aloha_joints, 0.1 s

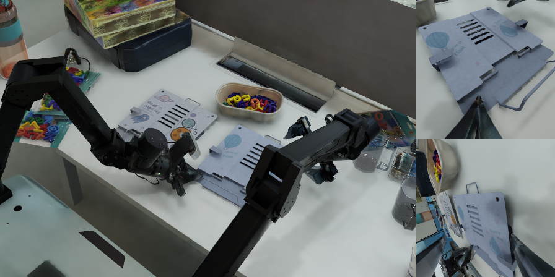R joints -6 147 138 -74 -48 6, 524 -227 73, 15 72 -68, -10 -67 -74, 86. L joints -47 118 53 32 -12 -6, 357 -52 12, 69 -48 -54, -57 -82 0, 0. Camera -370 -648 1054, 57 44 -70, 62 -79 1
[-0.816, 2.058, 0.930, 0.565, -0.209, -0.110, 0.00, -0.100, 2.562, 2.403, -1.287, -0.832, 0.099, 0.98]

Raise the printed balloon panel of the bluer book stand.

[-0.816, 2.064, 0.927, 0.541, -0.206, -0.106, 0.00, -0.109, 2.553, 2.350, -1.201, -0.893, 0.136, 1.00]
